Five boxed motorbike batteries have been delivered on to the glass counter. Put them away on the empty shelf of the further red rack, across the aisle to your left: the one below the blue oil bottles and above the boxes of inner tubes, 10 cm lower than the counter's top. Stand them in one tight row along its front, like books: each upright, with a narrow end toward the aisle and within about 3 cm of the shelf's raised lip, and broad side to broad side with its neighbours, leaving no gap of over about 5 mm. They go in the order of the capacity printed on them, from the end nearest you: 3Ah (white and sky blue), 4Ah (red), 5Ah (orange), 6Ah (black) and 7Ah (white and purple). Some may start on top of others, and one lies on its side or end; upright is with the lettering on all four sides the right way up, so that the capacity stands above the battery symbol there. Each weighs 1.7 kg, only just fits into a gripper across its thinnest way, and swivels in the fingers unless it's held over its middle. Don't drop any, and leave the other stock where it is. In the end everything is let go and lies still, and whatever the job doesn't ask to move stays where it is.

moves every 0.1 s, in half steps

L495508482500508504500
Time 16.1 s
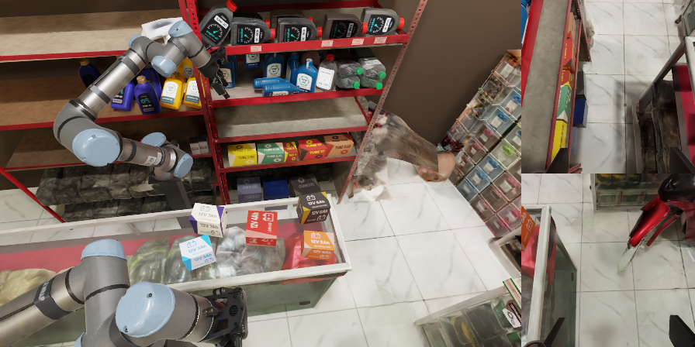C552 R492682282546589503510499400087 L465681507547588505513499401088

L491516464498516508500
L480530430500542522500
L472542406501566534500
L464554378505588545500
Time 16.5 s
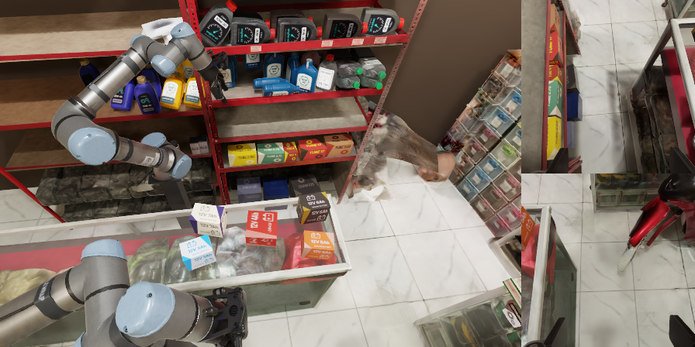C552 R492682282546589503510499400087 L463684500541591499499499400088

L456566358509604551500
L451574340515610552500
L445580329521612553500
L444584322526610548500
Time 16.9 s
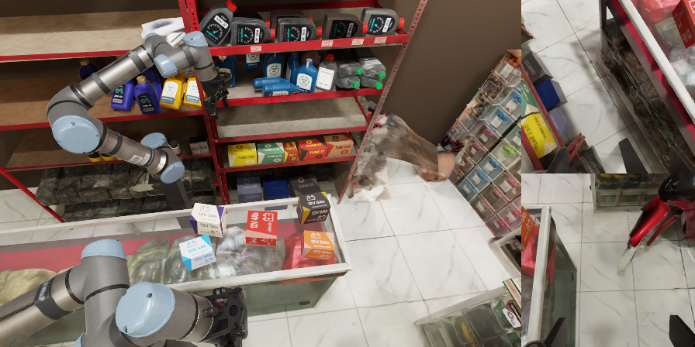C552 R492682282546589503510499400087 L458693482518598491456499410088

L442588318530606544500
L442590314534602539500
L443592312537600534500
L444592308540596528500
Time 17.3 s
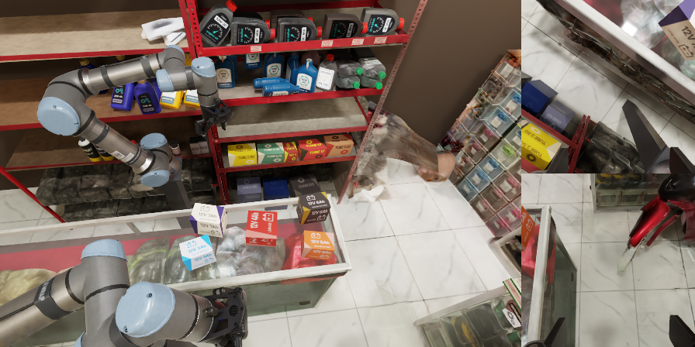C552 R492682282546589503510499400087 L451704460498600501423499437088

L445592306541594525500
L446592305544592519500
L447592303544592515500
L450592302544590510500
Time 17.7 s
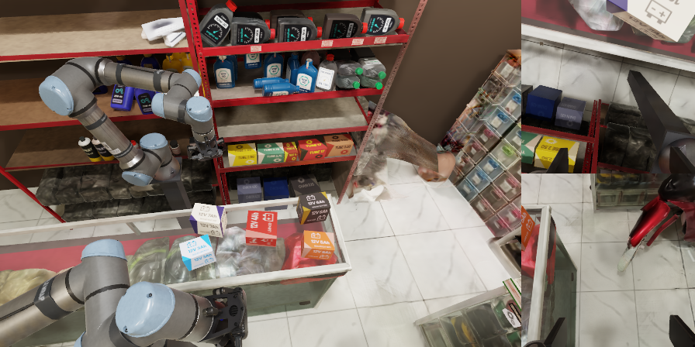C552 R492682282546589503510499400087 L445715437493598520404499471088

L450592300544590506500
L453590299544590501500
L456590298546590498500
L456588298546592493500
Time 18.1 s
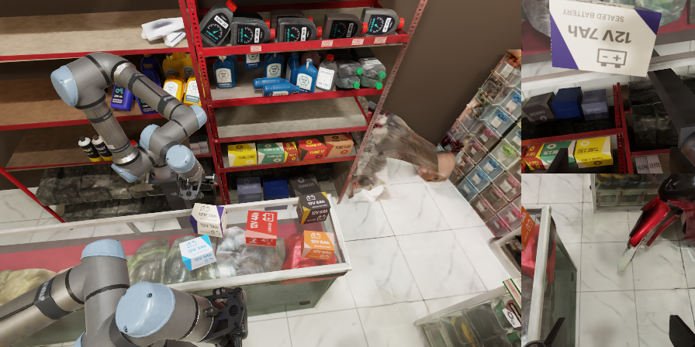C552 R492682282546589503510499400087 L440726413502592539400499508088

L459588297546592489500
L459586300544596483500
L461584301544598479500
L465582307543602472500
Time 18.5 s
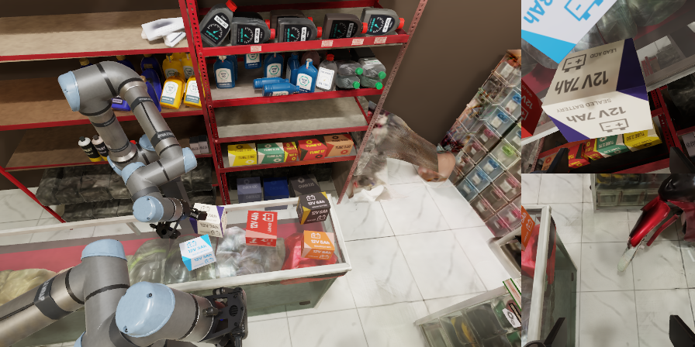C552 R492682282546589503510499400087 L436735392522584549409500541088

L467578313543606467500
L472570333539608461500
L475564350536608458500
L481552384527592462500
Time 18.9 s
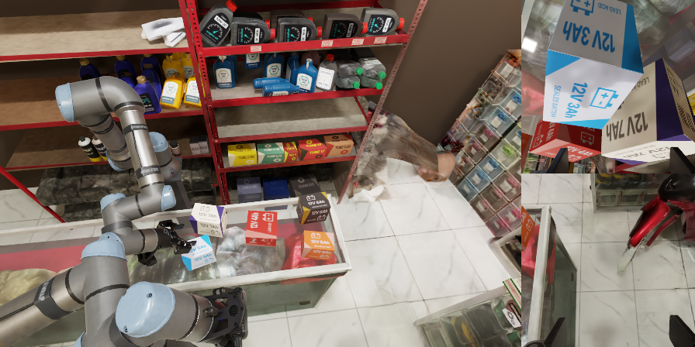C552 R492682282546589503510499400087 L433745369558569543440501580088

L486542411523576467500
L490528444514550476500
L493516468510530485500
L494510484504516491500
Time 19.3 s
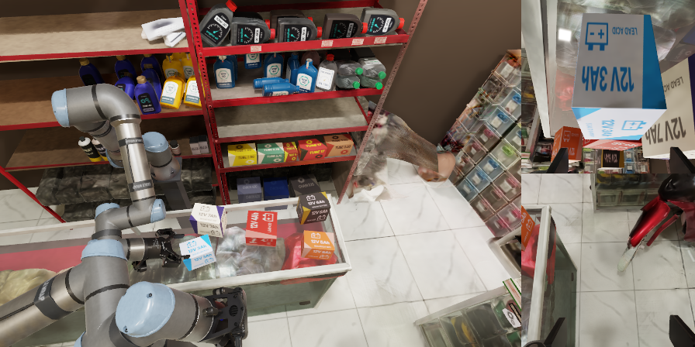C552 R492682282546589503510499400087 L431748360575558531461500592088

L497506492502508496500
L497504496
hold
hold
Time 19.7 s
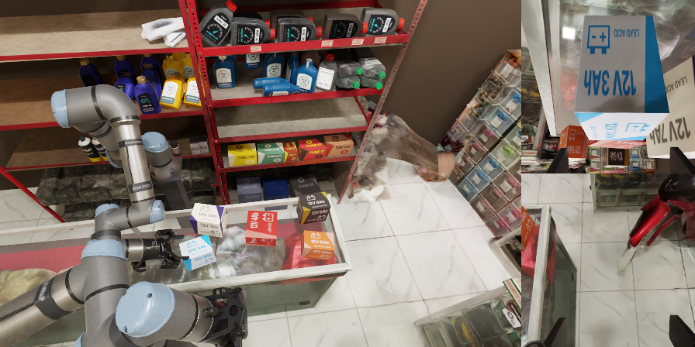C552 R492682282546589503510499400087 L431749359576557530464500593088

hold
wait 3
L511510505
L522520511
L531530515
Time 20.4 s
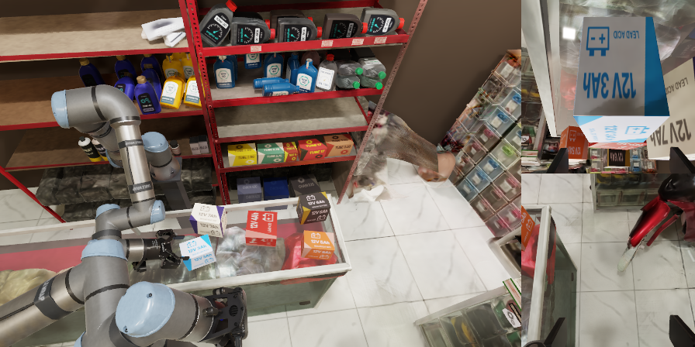C552 R492682282546589503510499400087 L431750360576557529464500593088

L540538517
L544542519
L548544521
L546542520
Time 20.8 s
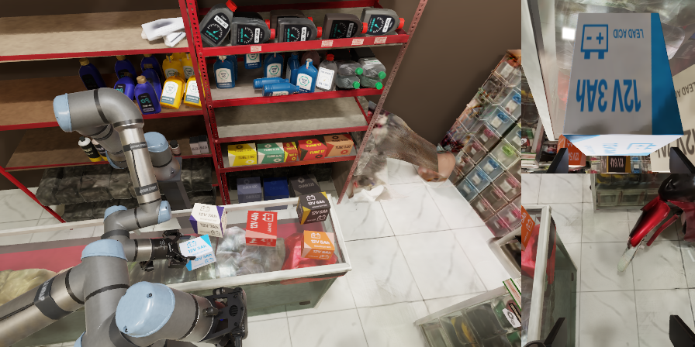C552 R492682282546589503510499400087 L437755362576558529464500593088

L544538519
L533528514
L522518509
L515510505502500501460
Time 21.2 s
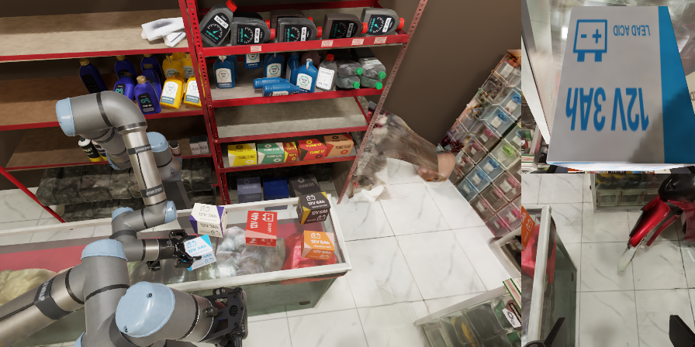C552 R492682282546589503510499400087 L441759364576558529464500593088

L510504503502500501460
L507502504502500501460
L505500503
L504500502500500500460
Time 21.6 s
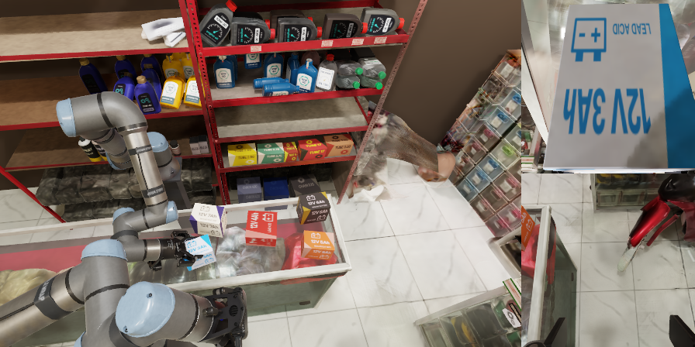C552 R492682282546589503510499400087 L441759364576558530464499593077

L502500501500500500460
L502500501500500500460
L502500501500500500460
L502480501
L500460500
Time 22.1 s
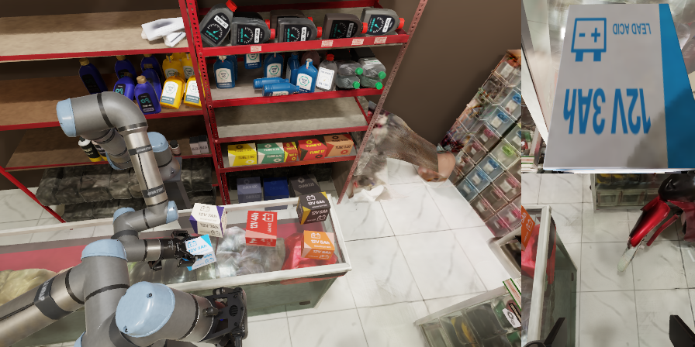C552 R492682282546589503510499400087 L441759364576558530464499593077

L501420503
L504380502
L509332509
L513300520
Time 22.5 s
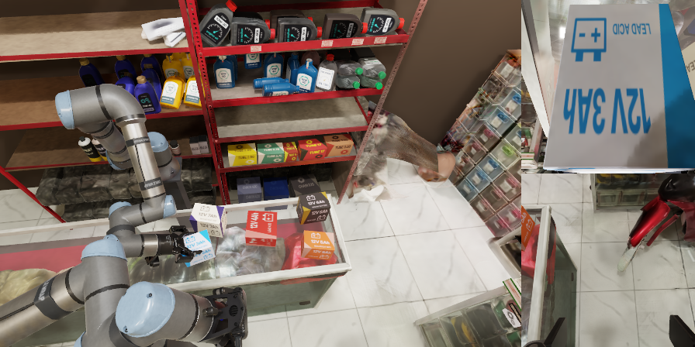C552 R492682282546589503510499400087 L442748365576558530464498593077

L518284540
L522278560
L523304580499498497490
L523330598499496497490
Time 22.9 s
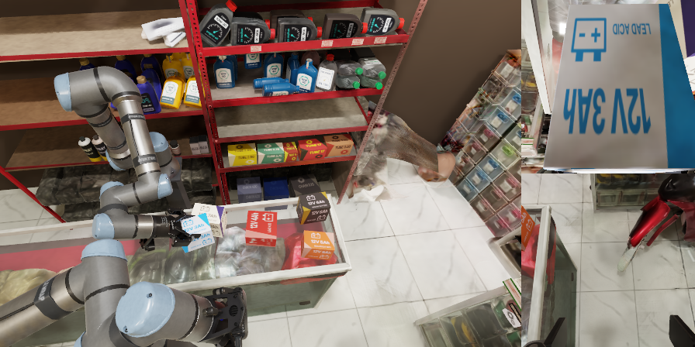C552 R492682282546589503510499400087 L444723371576558530464498593077

L524370621499480497490
L526398637500464496490
L526436666500436496490
L525458686500416496490
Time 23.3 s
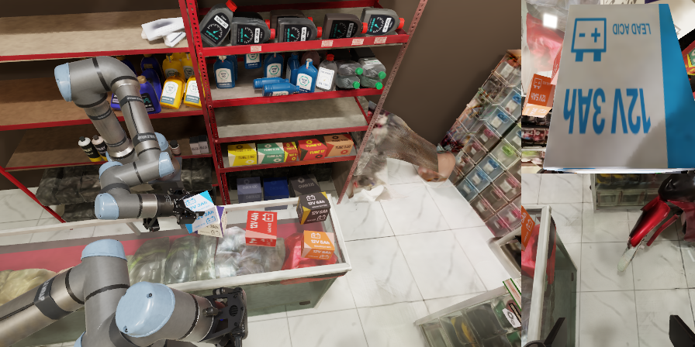C552 R492682282546589503510499400087 L447712384573558538455498589077

L525484704501402494490
L521504717501396494490
L519526725503398495490
L518540729503400495490
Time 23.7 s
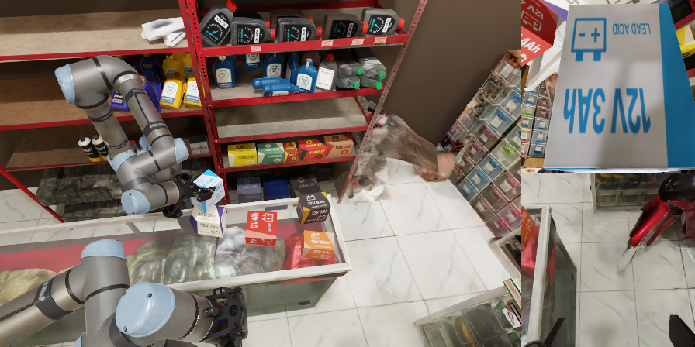C552 R492682282546589503510499400087 L450712412549556566420499560077

L518554729502406496490
L515568730504410497490
L516578728504414497490
L514586727504418497490
